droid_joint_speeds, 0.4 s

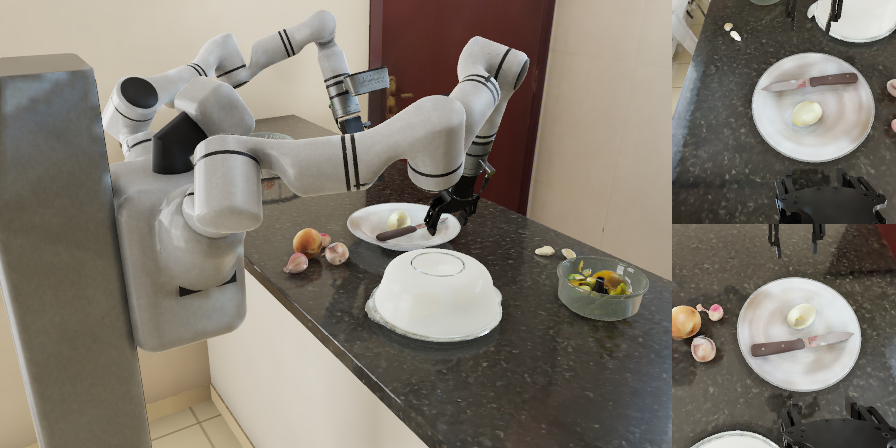R joints 72 64 -111 -56 -80 -93 125, 440 -141 82, 13 38 -91, 99 -9 10, 61. L joints -79 -68 113 47 80 96 -118, 447 128 82, 11 -39 -91, -99 -4 -10, 61. Camera -260 -919 523, 47 79 -40, 86 -51 0

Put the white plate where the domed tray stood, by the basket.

[-0.19, 0.14, -0.06, -0.19, -0.09, 0.22, 0.05, 0.00, 0.21, -0.12, 0.04, 0.25, 0.07, -0.22, -0.08, 0.00]
